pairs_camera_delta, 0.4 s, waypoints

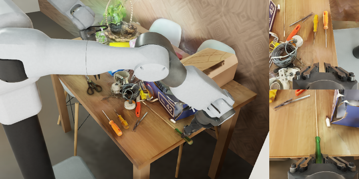R 213 202 1189, -26 51 82, 80 -36 48, 17. L -178 -57 1315, 19 91 36, -86 33 -39, 16. Camera 902, 0 -80 -61

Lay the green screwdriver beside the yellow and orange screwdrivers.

R: position x=-7 y=-24 z=-44 rotation rx=-0.1 ry=+0.4 rz=-0.1 grip=-17 | L: position x=+0 y=+0 z=+0 rotation rx=+0.0 ry=+0.0 rz=+0.1 grip=+1
